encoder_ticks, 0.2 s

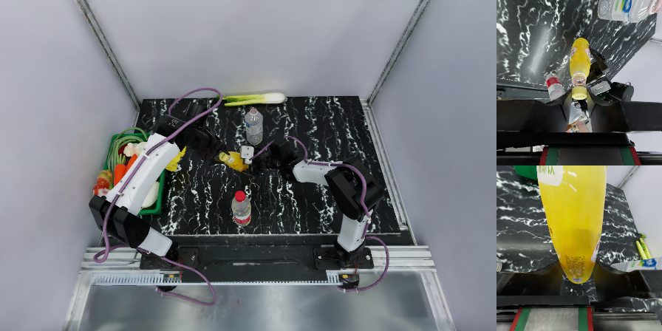R joints 36 105 55 23 -37 -40, 338 46 101, 21 91 -36, 93 -8 36, 57. L joints -27 86 92 -69 7 -69, 280 107 251, 36 -30 -88, 56 -69 46, 29. Camera -176 9 958, 51 2 -86, 0 -100 -2
2454,3244,2679,2305,1622,1597,57,1740,3029,3097,1263,2123,1266,29

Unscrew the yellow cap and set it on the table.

2454,3243,2677,2310,1615,1600,43,1757,3013,3082,1256,2150,1104,15
